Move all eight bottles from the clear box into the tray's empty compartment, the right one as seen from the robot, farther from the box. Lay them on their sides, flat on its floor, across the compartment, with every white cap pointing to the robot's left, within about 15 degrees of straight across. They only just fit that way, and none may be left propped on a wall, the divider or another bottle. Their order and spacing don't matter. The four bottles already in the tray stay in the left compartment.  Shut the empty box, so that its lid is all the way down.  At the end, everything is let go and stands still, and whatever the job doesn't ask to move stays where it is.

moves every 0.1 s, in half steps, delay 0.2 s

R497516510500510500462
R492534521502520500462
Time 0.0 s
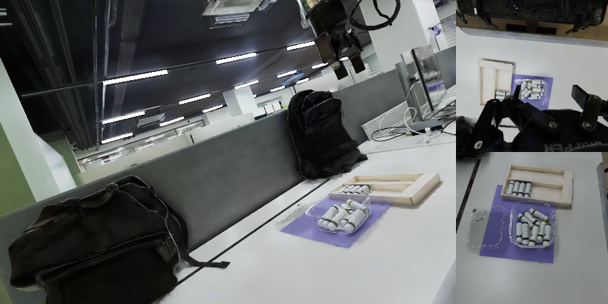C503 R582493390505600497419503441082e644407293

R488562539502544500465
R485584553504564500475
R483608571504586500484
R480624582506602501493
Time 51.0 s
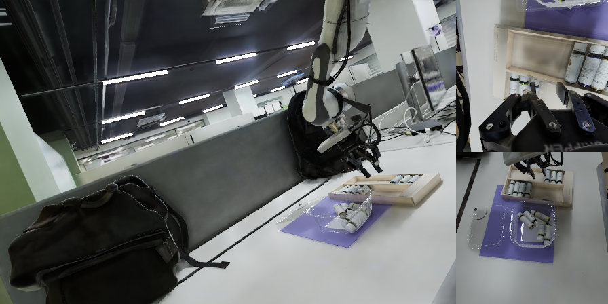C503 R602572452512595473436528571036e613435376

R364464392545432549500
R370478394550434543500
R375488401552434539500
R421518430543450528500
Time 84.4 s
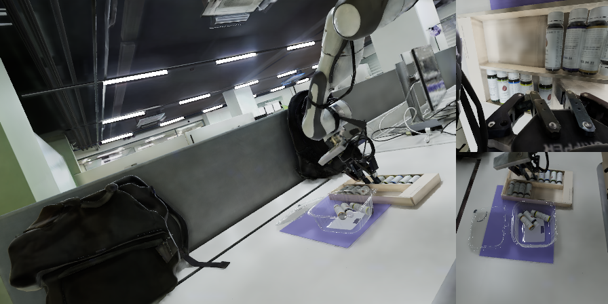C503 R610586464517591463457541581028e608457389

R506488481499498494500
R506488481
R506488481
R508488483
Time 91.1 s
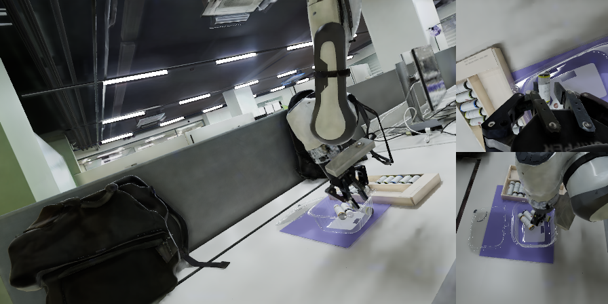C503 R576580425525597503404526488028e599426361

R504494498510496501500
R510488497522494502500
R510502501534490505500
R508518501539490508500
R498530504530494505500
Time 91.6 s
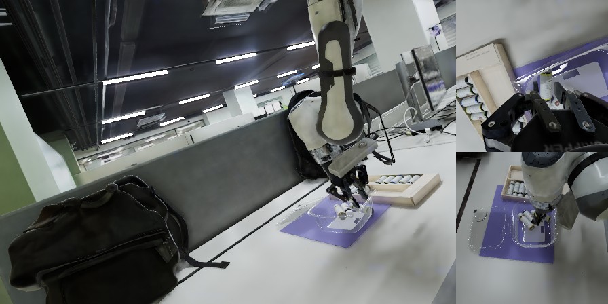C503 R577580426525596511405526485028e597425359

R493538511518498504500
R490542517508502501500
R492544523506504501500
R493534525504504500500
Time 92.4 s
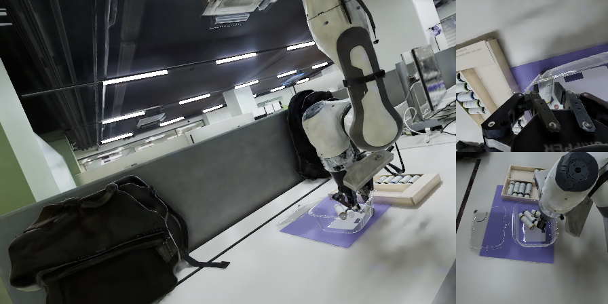C503 R577584427522594526405527484028e589429356

R498502498498506502472
R498502498498506502475
R498502498498506502479
R498502498498506502479
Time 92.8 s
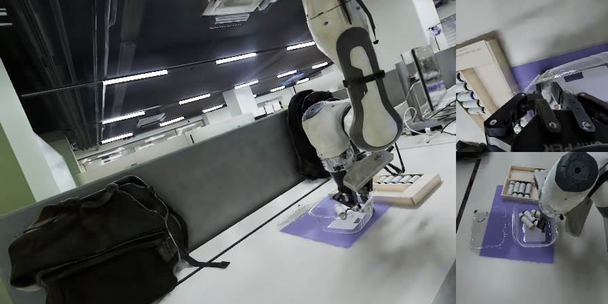C503 R577584427522594526405527484021e589429356

R498502498498506502479
hold
hold
hold
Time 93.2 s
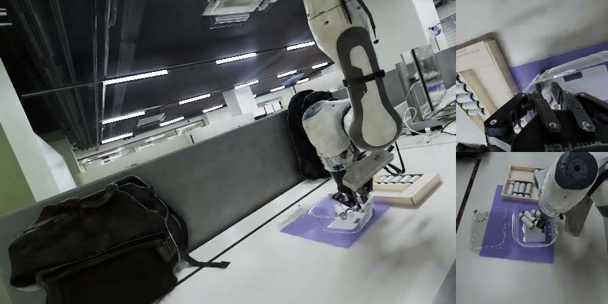C503 R577584426521595525404525485021e590428357

hold
hold
hold
hold
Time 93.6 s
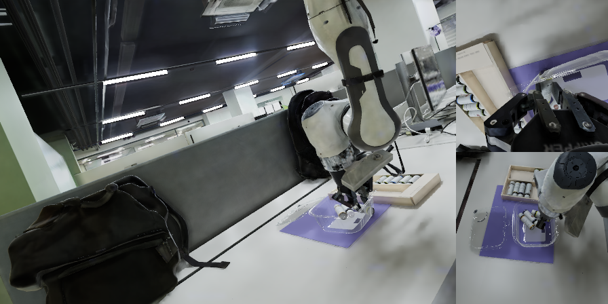C503 R577584426521595524404525486021e591428357

hold
R499482494
R497462486496500500490
R491428485491500507490
R485396486484498515490
R495386510475478512490
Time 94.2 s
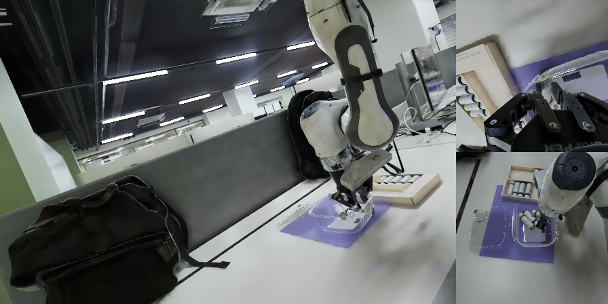C503 R576583425522595523404526487021e592427357

R506402519475470508490
R515410536469452505490
R511440531476456504490
R517478546468434497490
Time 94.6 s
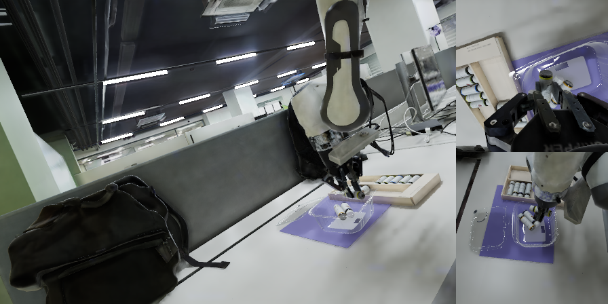C503 R575570426517598513404519478021e604419355

R526512559461412490490
R539522570453392487490
R546526583451384487490
R551526590449382491490
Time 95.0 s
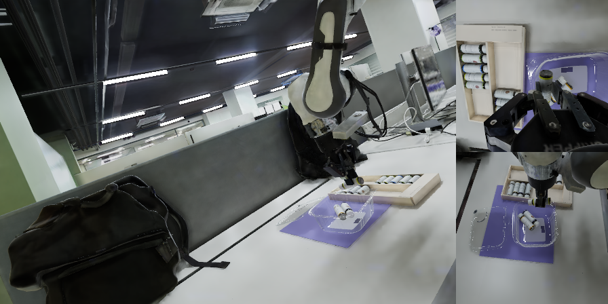C503 R579564431518598501418515444021e611418357

R555524592446382495490
R568528605444384500490
R579536618441386502490
R599552639447402505490
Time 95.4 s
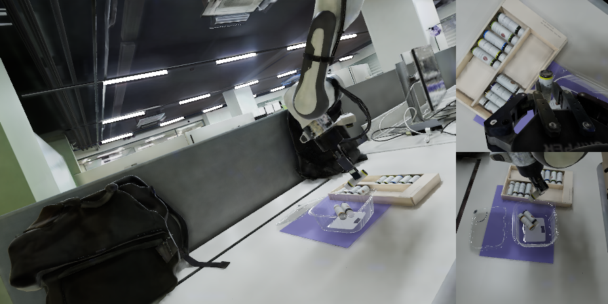C503 R589564441528595485471494405021e613427369

R611564652453416505490
R610570648461432506490
R601570639465440505490
R573560610476454504490
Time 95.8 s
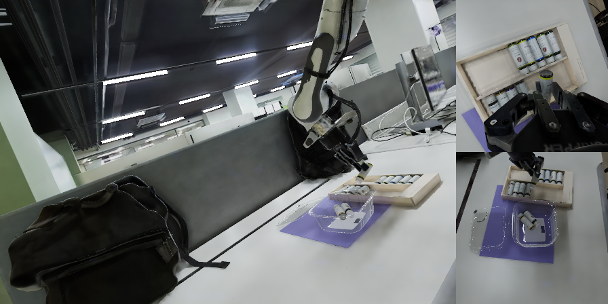C503 R605568458535590475515468406021e617440381

R548548587484466502490
R519530552492478501490
R499514526498486500490
R496506516500490500490
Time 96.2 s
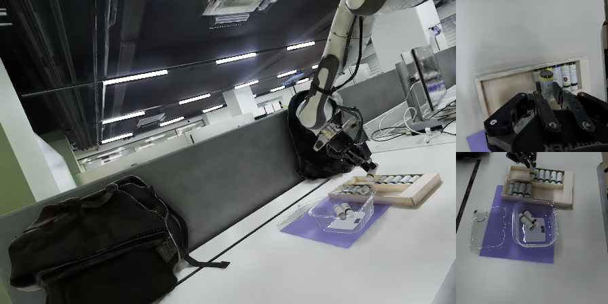C503 R615574468537588471530459414021e620452389

R499504514502492498490
R503504512502492498490
R505506513502492498490
R507506513502492498490
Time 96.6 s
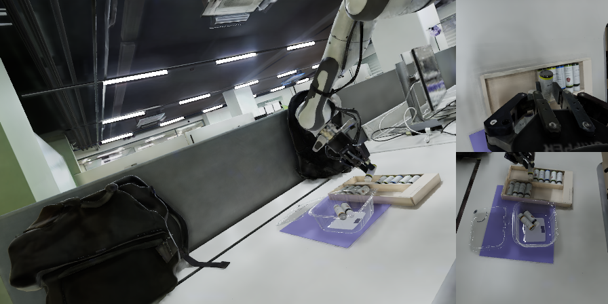C503 R614574469536588470532459415021e620455390

R507506513502492498490
R505506513502494498490
R503506510
R501508510
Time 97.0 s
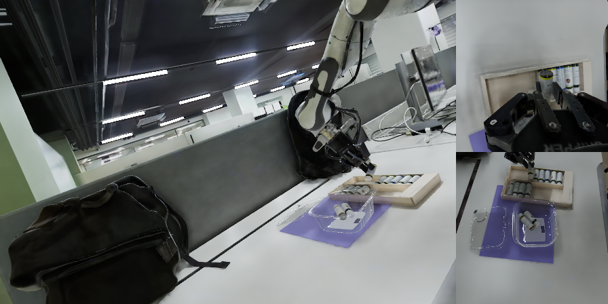C503 R614574470537588471533458415021e620455390

R501508508
R501508508
R501508506
R502506504
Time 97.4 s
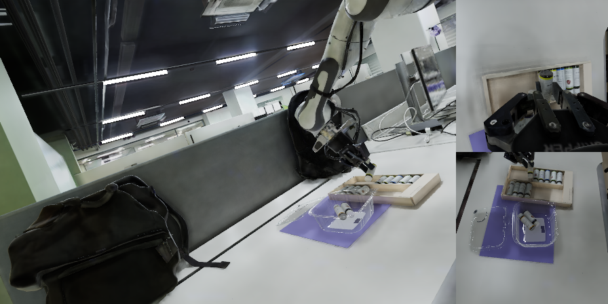C503 R614574470538588472534458416021e619455390

hold
hold
hold
hold
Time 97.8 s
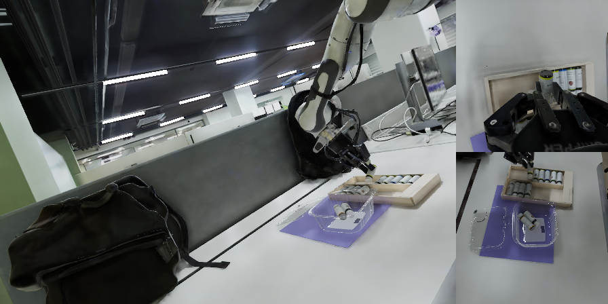C503 R615575471538588472534459415021e619456391

hold
R492506503495504510490
R485514507490506521490
R481518504485512531490
R484520500482516536490
R482524498485514531490
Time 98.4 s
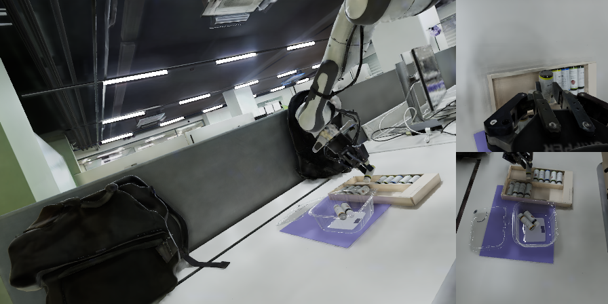C503 R613576472534590471535460416021e620457391

R478526498490510521490
R481524490488506519490
R482520484484504520490
R488518483481504530490
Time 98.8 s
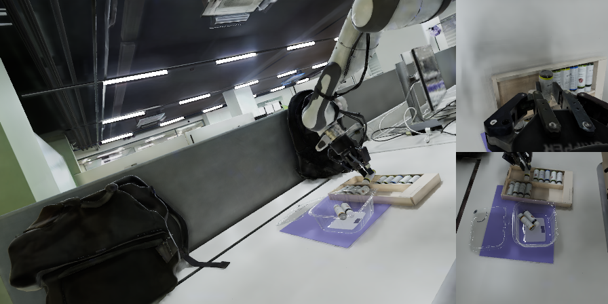C503 R613580474522592466536460416021e624462393

R492526483478506538490
R496532483478506538490
R498538480478506536490
R496540479483504526490
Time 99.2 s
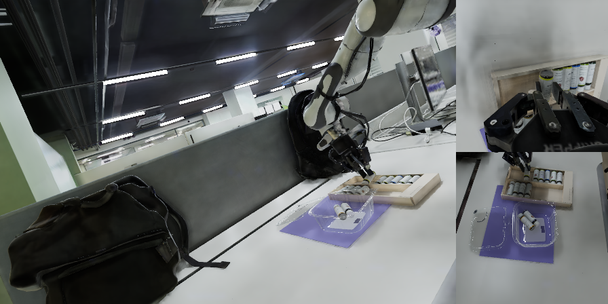C503 R612580473513591461540459418021e626466394

R496542479488504517490
R502536476491502507514
R507532475494500499508
R507530475494500499508
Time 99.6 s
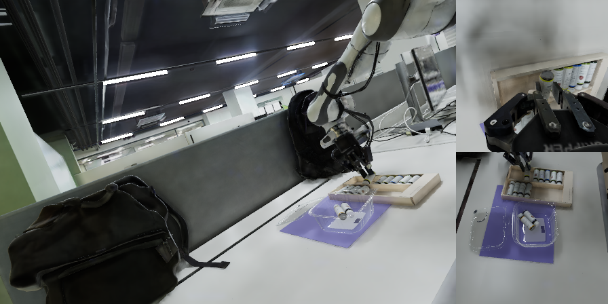C503 R613580473504590457544460420021e629469396

R506522481
R505508488
R505500494
R504496496
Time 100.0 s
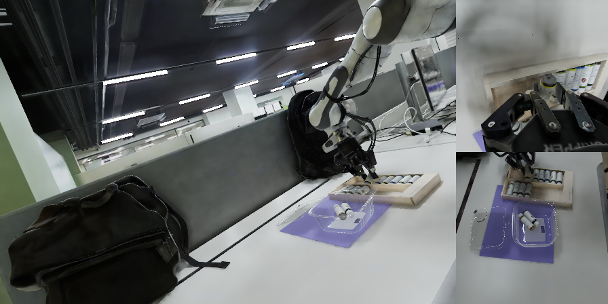C503 R613584471504589455544457421029e629471396

R504496496
R504496496
R503496494
R501496494
R499496494
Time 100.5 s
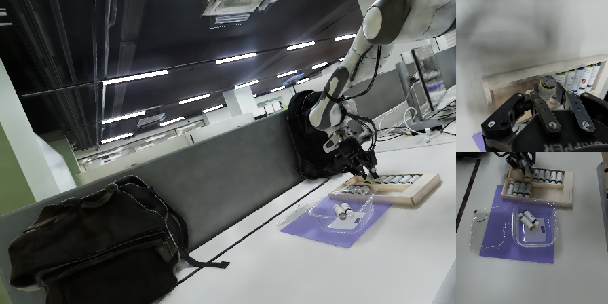C503 R614585471505589455543457421029e630471396

R497494494
R496494496
R496494498
R498496498
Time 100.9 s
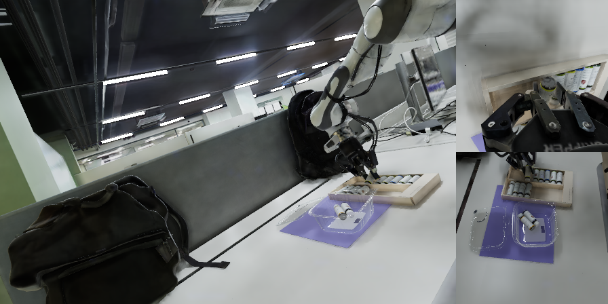C503 R614585470504589454544457421029e630471396

hold
hold
hold
hold
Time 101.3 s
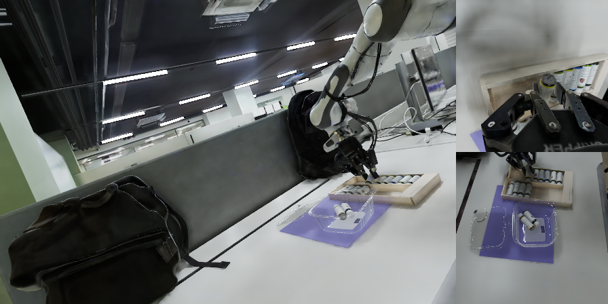C503 R613584470504589454544457421029e630470396

hold
R506496501505500488500
R512490497510496479500
R510484501518494466500
R506478503525492456500
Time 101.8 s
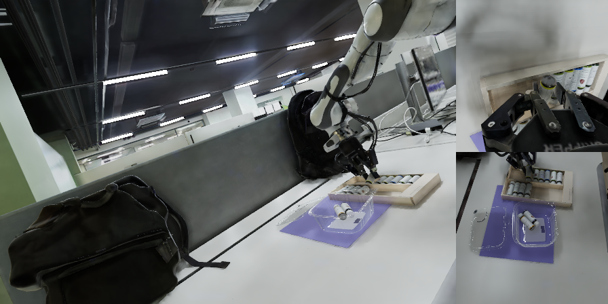C503 R614584470506589456543458420029e630469395

R504478502522492458500
R504478498518494464500
R508484497510498477500
R514490499507500487500
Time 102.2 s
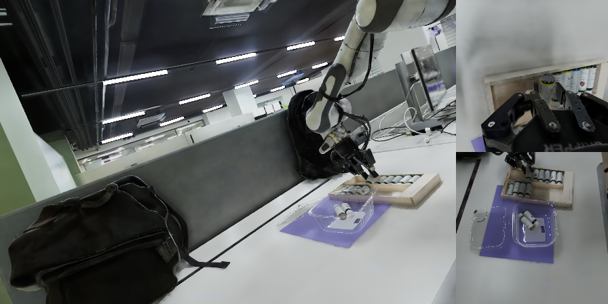C503 R614583471523591466539459418029e626463394

R512500505502502496471
R507506511500504502471
R503508510498502502475
R499508510498502502479
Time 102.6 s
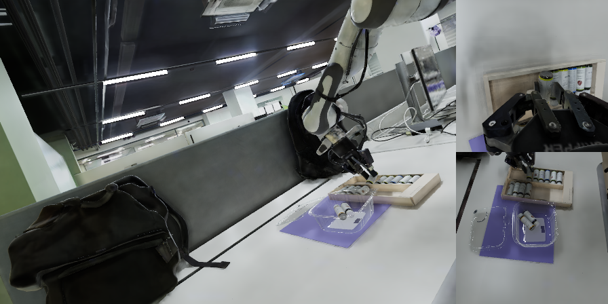C503 R614581471528591468538459417024e623460392

R499508510498502502479
R499508510498502502479
R499508510
R499508510
R499508510
R499508510
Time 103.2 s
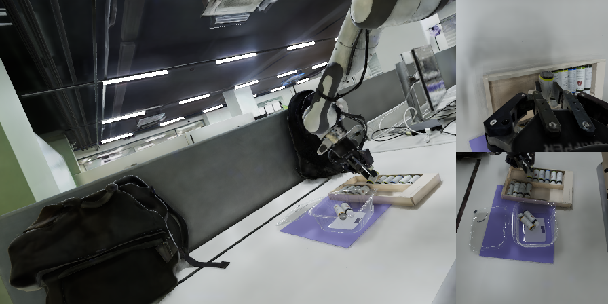C503 R614581471528591468537459416022e623460393

R499508510
R499508508
R501508508
R501508508
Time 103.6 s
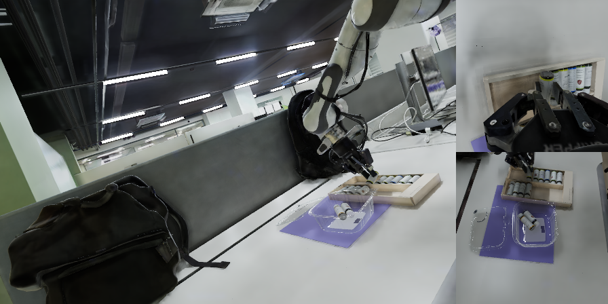C503 R614581471527590466536458416022e623461393

R501508508
R493504509497500512490
R487500509492504521490
R483500506487506527490
R486500501487506527490
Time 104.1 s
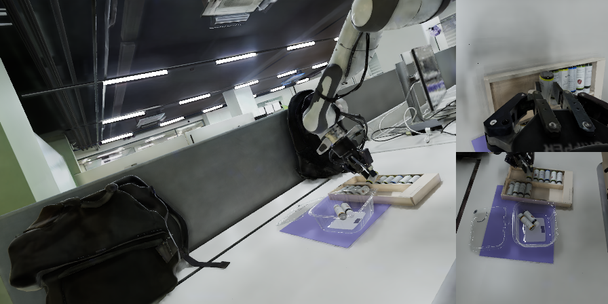C503 R614581471525591466536458417022e623462393

R488498499490504519490
R488496497493502513490
R493488493498498504490
R497482490500496496490
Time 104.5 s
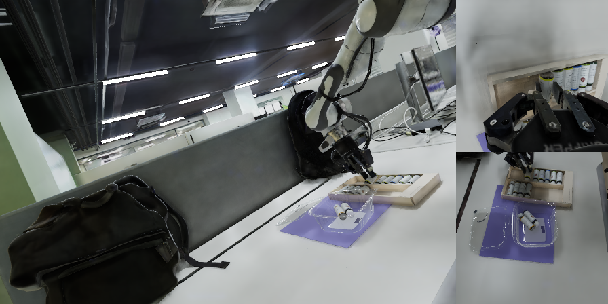C503 R613583472514591461538459417022e626466394

R499480488
R499480488
R501480488
R501480488
R501480488
R499482488
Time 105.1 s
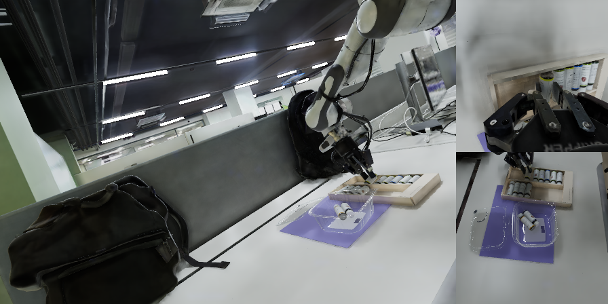C503 R613583472513591461539459418022e626466395

R499486490
R501492492
R501498494
hold
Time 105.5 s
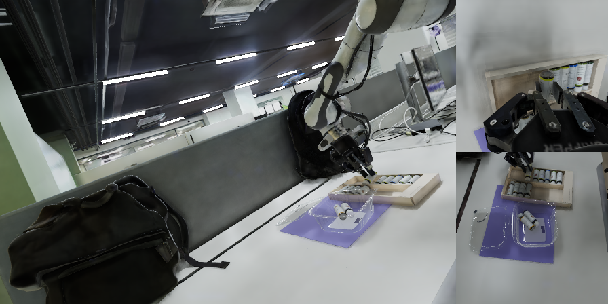C503 R613580471516591461540458418022e626464394

R498506500
R498506502
R498506504
R498506504
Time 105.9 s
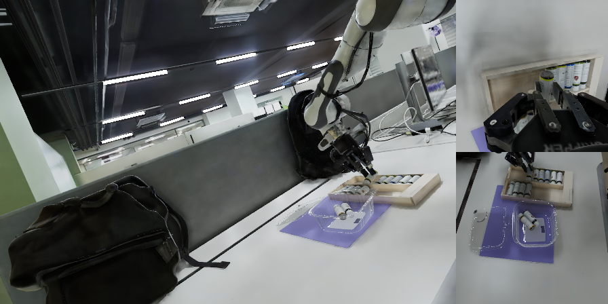C503 R613579470517591461539458418022e626462394

R498506504
R498504504
R498504504
R498504504
R498504504
R498504502
R498504502
R498504502
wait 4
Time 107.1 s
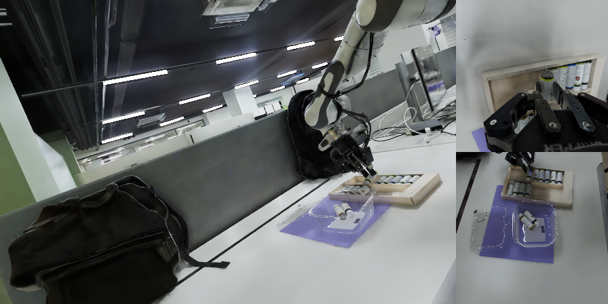C503 R613580470516591461539458418022e626463394

hold
R493510507497502508490
R491518511495502514490
R491524507490502519490
R494524501488500523490
R496522496486498523490
R501516492486496521490
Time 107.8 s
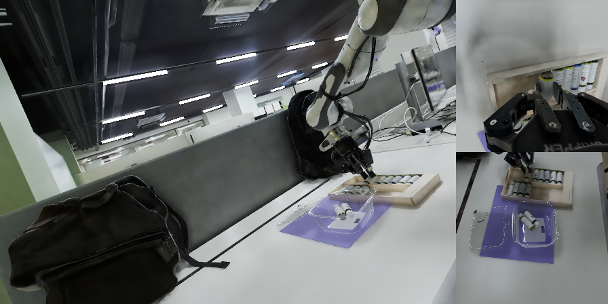C503 R612583472510591460539459417022e628466395

R499510492491494513490
R499506492493494509490
R503502488496492500514
R510498485497492494508
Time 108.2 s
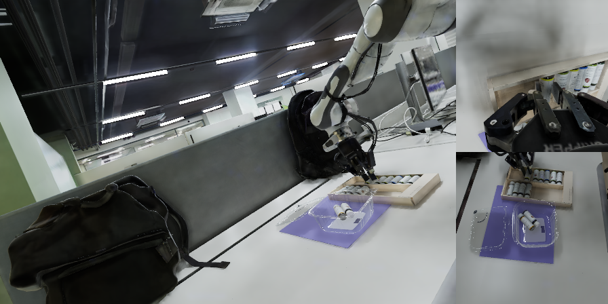C503 R613585472502590457541460418021e630471396

R510498485497492494508
R509496487497492494500
R511494489499492494500
R513494489499492494500
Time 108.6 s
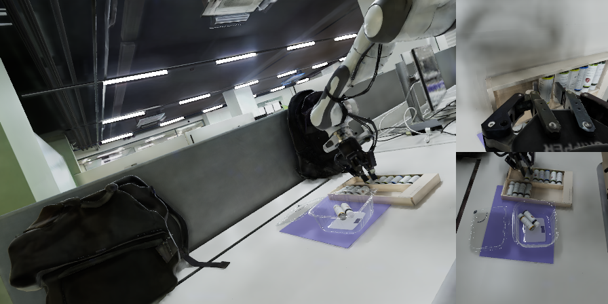C503 R612585471502590456542459419029e630471396

R513494489499492494500
R513494491499492494500
R513492493499494494500
R513490493498494496500
